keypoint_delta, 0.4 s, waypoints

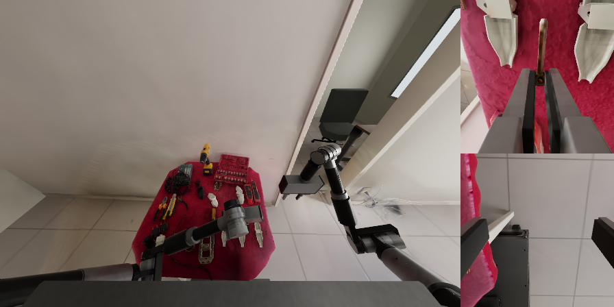R 301 577 356, 0 100 9, 100 0 0, 59. L 84 640 271, 27 93 24, -96 28 -1, 5. Base. Camera 718, 0 63 77, 100 0 0

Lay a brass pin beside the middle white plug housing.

R500500500495500500504500500 L504518494507499496497502496
